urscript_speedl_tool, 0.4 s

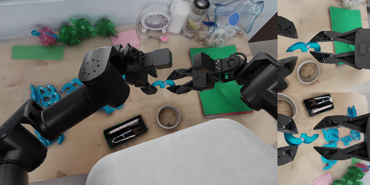R 112 804 241, -70 71 3, 4 0 100, 26. L 59 784 239, 47 88 -1, -2 0 -100, 43. Camera 920, 0 97 25, 100 0 0

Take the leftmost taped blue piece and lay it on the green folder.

speedl(in_tool([-0.157, 0.056, -0.105, -0.27, 0.01, 0.26]), a=5) # right
rq_move(255) # right
speedl(in_tool([-0.219, 0.043, -0.111, -0.08, -0.13, 0.22]), a=5) # left
rq_move(134) # left
